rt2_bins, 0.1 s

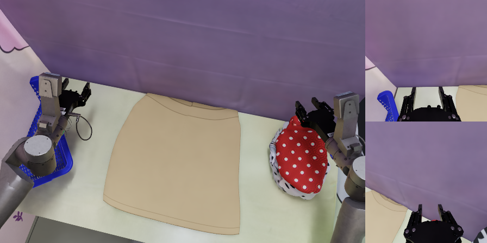R 549 -227 247, 79 43 -44, 48 -88 0, 39. L 465 409 216, 91 9 -40, 7 -99 -8, 54. Camera 113 7 1063, 35 9 -93, 25 -97 0

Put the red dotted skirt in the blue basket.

0 125 129 125 126 133 137 115 127 136 123 128 132 138 60
